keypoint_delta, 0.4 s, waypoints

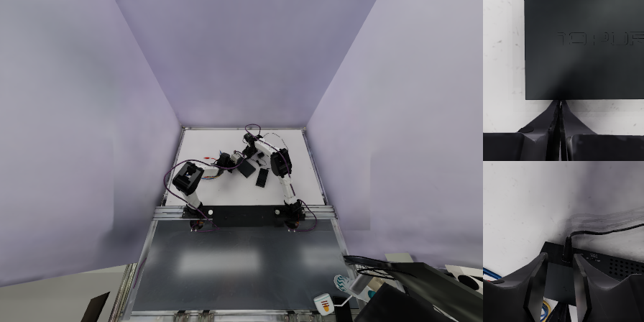R 26 921 592, -15 97 20, 68 25 -68, 24. L -60 935 506, 55 65 52, 69 -1 -72, 0. Camera 954, -1 86 52, 100 1 0

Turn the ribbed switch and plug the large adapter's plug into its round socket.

R543469486516504500512501483 L497467493501497501501497501
